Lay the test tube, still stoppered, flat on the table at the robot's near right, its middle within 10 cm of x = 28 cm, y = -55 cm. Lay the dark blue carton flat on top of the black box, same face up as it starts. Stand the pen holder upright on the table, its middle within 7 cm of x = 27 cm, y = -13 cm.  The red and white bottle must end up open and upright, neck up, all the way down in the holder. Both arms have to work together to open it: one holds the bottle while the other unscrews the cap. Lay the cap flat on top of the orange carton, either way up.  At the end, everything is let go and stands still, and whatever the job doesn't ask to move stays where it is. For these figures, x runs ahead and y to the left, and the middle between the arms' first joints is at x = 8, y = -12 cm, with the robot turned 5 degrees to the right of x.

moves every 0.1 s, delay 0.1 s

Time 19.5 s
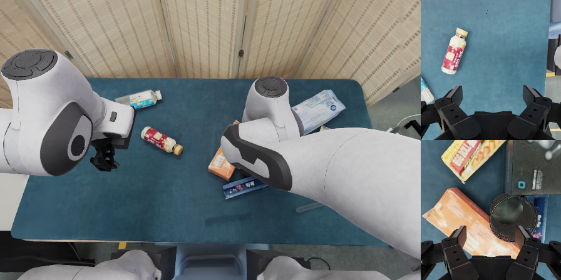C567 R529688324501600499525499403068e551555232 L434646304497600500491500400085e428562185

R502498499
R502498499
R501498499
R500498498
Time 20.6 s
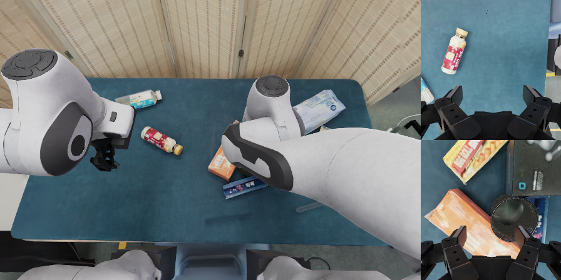C567 R529687324501600500525500403068e551555232 L434646304497600500491500400085e428562185

R501520497500499500466
R501524498500499501470
R500527500499499501478
R500526502499499500487
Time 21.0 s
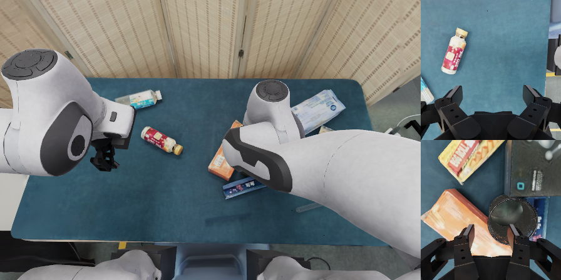C567 R530691323501600500525500403039e550555233 L434646304497600500491500400085e428562185

R499524504
R499521505
R499519505
R499518504
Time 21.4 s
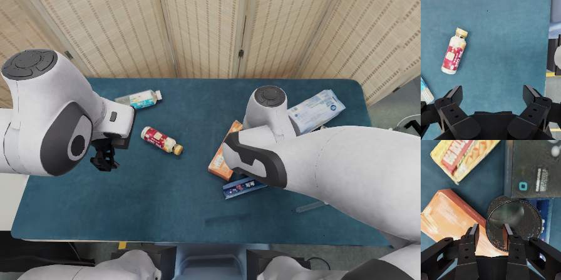C567 R530696323501600499525499403034e550556237 L434646304497600500491500400085e428562185

R499517504
R499517504
R499514504
R499511504
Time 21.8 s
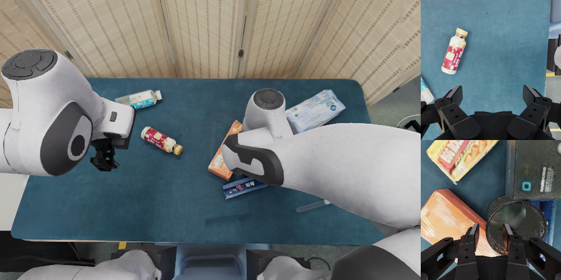C567 R529699323501600499525499403034e549557240 L434646304497600500491500400085e428562185

R499508504
R499507504
R499506504
R500504503
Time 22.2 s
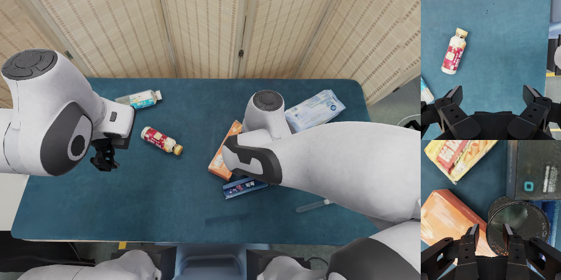C567 R529700323501600499526499403034e549557241 L434646304497600500491500400085e428562185

R500502503
R500500503
R500499503
hold
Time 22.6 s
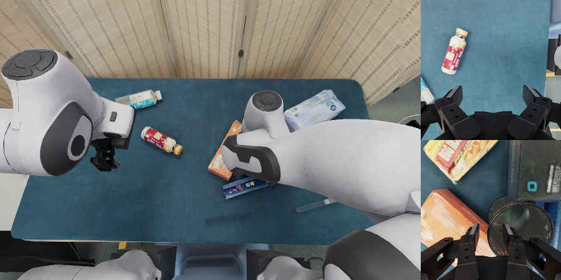C567 R529701324501600499526499403034e549558242 L434646304497600500491500400085e428562185

hold
hold
hold
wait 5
R501500498500500500466
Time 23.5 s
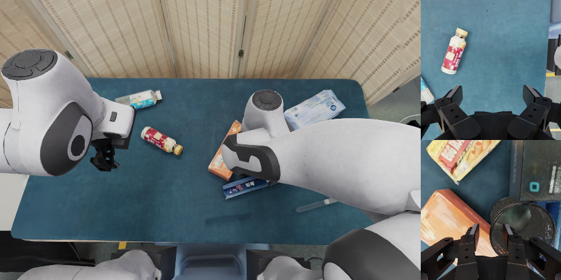C567 R529701324501600499526499403034e549558242 L434646304497600500491500400085e428562185

R501500498500501500466
R501500498500501500470
R501499498500501500478
R500499497500500500487
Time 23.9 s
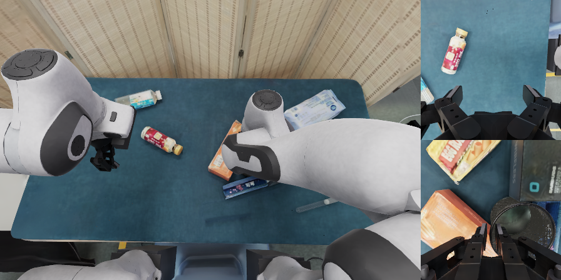C567 R529701324501600499526499403006e549558242 L434646304497600500491500400085e428562185

R500499496500500500495
R500487495500500500495
R500474495500500500495
R499456491
R498440488
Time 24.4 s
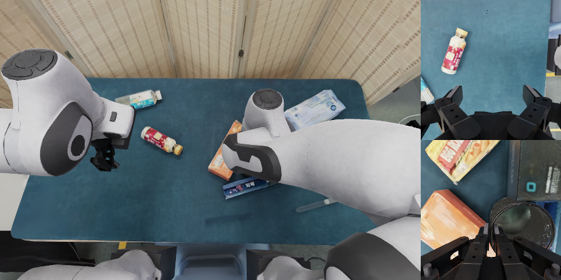C567 R530698323501600498526498403005e549557238 L434646304497600500491500400085e428562185

R497430485
R496426482
R495445484
R494466487
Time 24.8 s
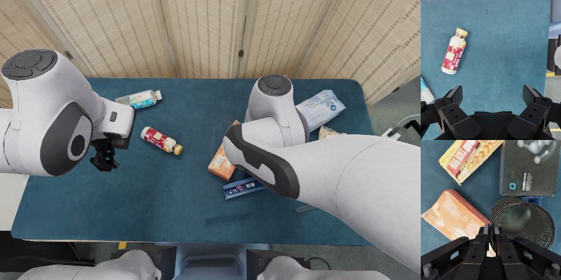C567 R530679321502600499526498403005e552554225 L434646304497600500491500400085e428562185

R494485490
R493497492
R494501494
R495500498
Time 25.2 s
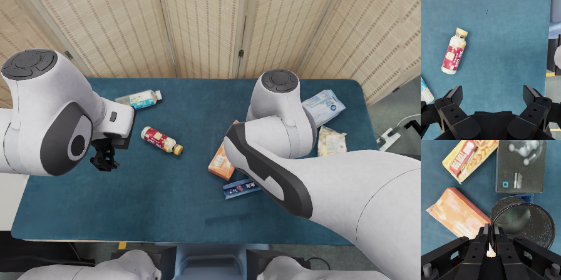C567 R530676318501600499526499403005e553553219 L434646304497600500491500400085e428562185

R497498500
R498497502
R499497502
R499498502
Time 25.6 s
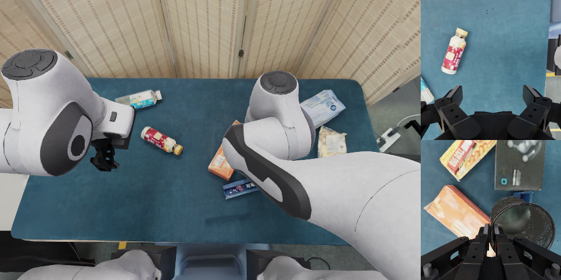C567 R529676318501600499526499403005e553553218 L434646304497600500491500400085e428562185

hold
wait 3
R494501496
R488503490
R479505481
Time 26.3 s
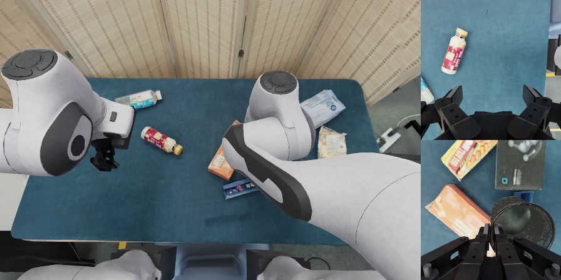C567 R528676318501600499526499404005e553553217 L434646304497600500491500400085e428562185

R473506473
R469506469501500500495
R468506467
R469506467
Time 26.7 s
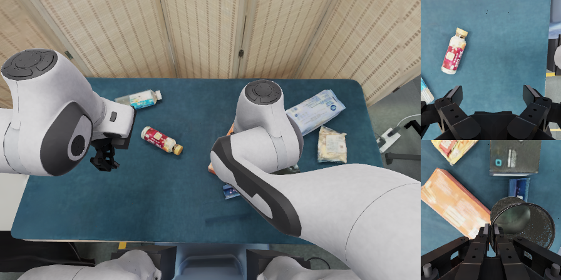C567 R518678310501600498527498404005e553553215 L434646304497600500491500400085e428562185

R470506467502500500495
R471506468
R471507469
R471508469501500500495
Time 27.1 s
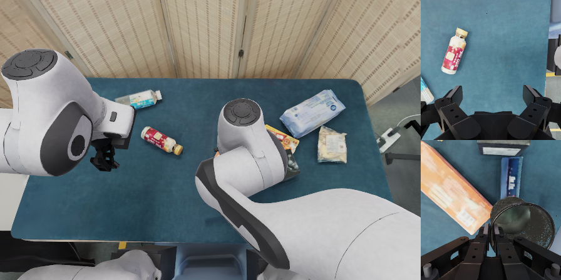C567 R508679300501600498529498404005e553554211 L434646304497600500491500400085e428562185

R470509469
R471512470
R471515471502500500495
R473520473
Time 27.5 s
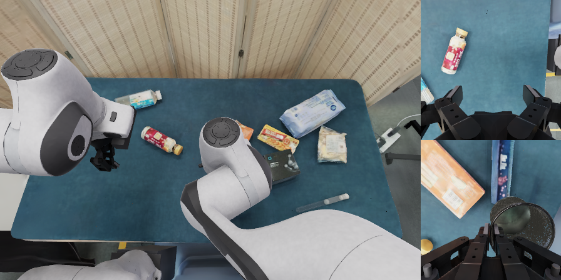C567 R499682291501600498530498405005e552554209 L434646304497600500491500400085e428562185

R474525474
R482521483
R485525487
R488527491
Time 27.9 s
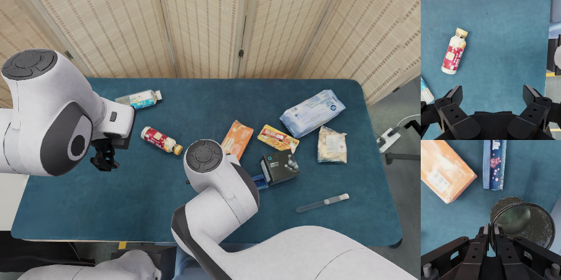C567 R493687284501600500530500405005e550554210 L434646304497600500491500400085e428562185

R488528492
R491523493
R492522495
R494520497
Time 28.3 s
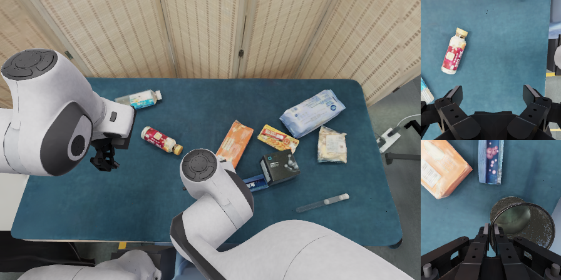C567 R490692282501600500530499405005e548554214 L434646304497600500491500400085e428562185

R495519498
R496518499
R497517499
R497517500
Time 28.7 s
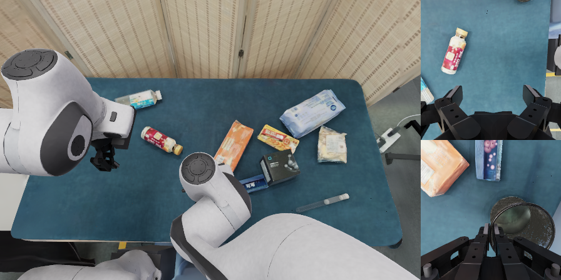C567 R489696281500600499529499404005e545554218 L434646304497600500491500400085e428562185

R498517500
R498516500
R499513501
R499510501
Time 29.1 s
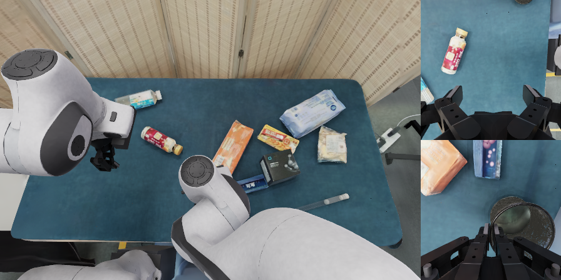C567 R489699280500600499529499404005e544554220 L434646304497600500491500400085e428562185

R500507502
R500506502
R500505503
R500505503
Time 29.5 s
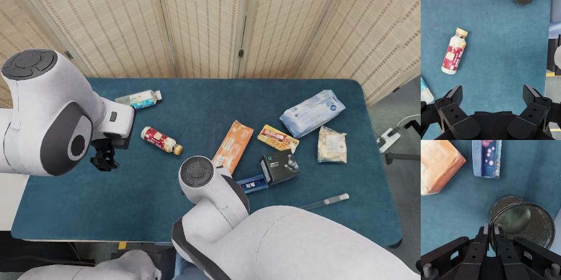C567 R488699280500600499529499404005e544554222 L434646304497600500491500400085e428562185

R500505502
R501504502
R500502501
R500501501
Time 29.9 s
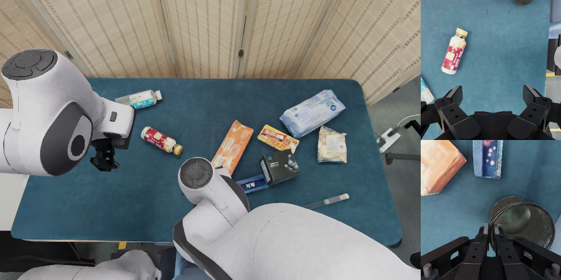C567 R489701280501600500529499404005e543554223 L434646304497600500491500400085e428562185

hold
hold
hold
R499499501500499500540
R499498501500499500540
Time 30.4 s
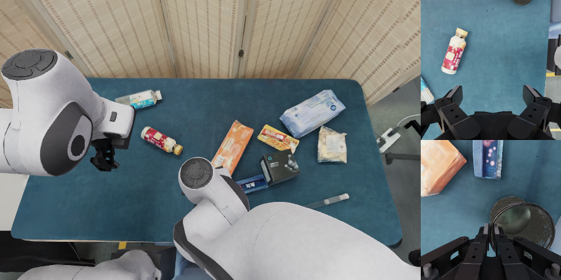C567 R489701281501600500529499404008e543554223 L434646304497600500491500400085e428562185

R499490501500499500540
R500482500500499500540
R508468502499499500540
R516455504499499499538
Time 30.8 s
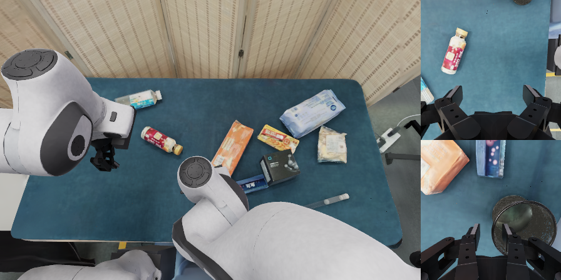C567 R488699282501600500529500404040e544554220 L434646304497600500491500400085e428562185

R528456510500499499530
R538461514500499499522
R535473510500499499513
R540484510499499499505
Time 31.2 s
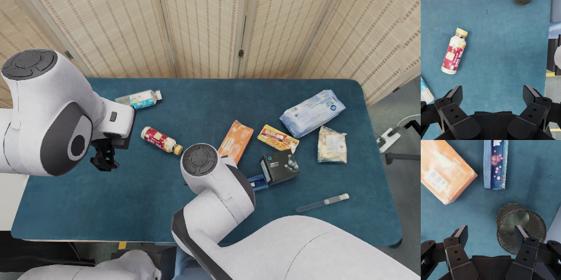C567 R495688287502600501528500404070e549554212 L434646304497600500491500400085e428562185

R543491510499498498500
R548497512499498497500
R551500513499498497500
R551505511499497497500
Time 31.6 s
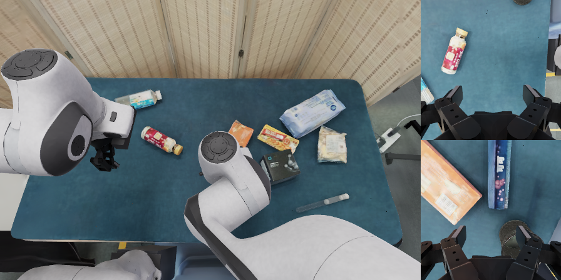C567 R506687292505600502528500404070e551554210 L434646304497600500491500400085e428562185

R550509508500497497500
R544514504500497498500
R537518501
R529519499
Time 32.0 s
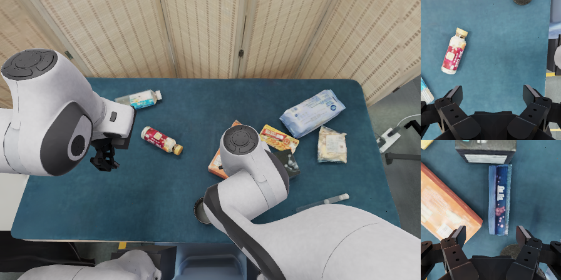C567 R519690296508600502528500404070e551554211 L434646304497600500491500400085e428562185

R519515497
R514514497
R512513496500498500500
R511513496
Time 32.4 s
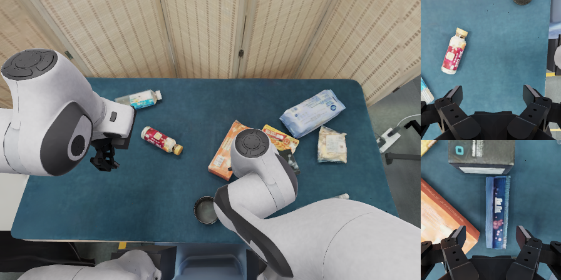C567 R524694296508600502528500404070e551554213 L434646304497600500491500400085e428562185

R511513496
R510512496
R509511496
R509511496
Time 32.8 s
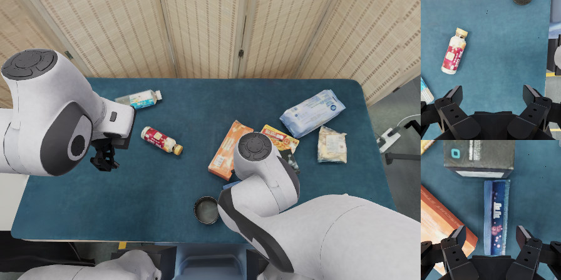C567 R526697296509600503529500404070e550554216 L434646304497600500491500400085e428562185

R509511496
R507508496
R506506496
R504504497
